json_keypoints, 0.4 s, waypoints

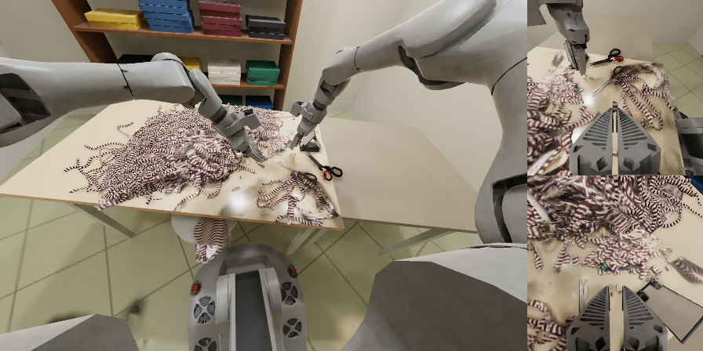R 644 -285 63, 15 14 -98, 66 -75 0, 29. L 505 -91 121, -1 -59 -81, -100 2 0, 7. Base. Head -10 51. Camera 47 13 592, 61 -16 -77, -15 -98 9
{"right": {"points": [625.4, -301.1, 180.9, 627.4, -266.2, 63.5, 660.0, -303.2, 63.4]}, "left": {"points": [506.1, -19.9, 218.0, 491.4, -90.8, 121.4, 518.4, -91.2, 121.4]}, "base": [0.0, 0.0, 0.000], "head": [-0.180, 0.898]}

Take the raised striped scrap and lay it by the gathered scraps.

{"right": {"points": [625.5, -300.9, 181.0, 627.1, -265.5, 63.6, 660.5, -303.4, 63.5]}, "left": {"points": [506.3, -18.8, 215.6, 493.6, -89.1, 118.5, 516.8, -89.4, 118.5]}, "head": [-0.180, 0.897]}
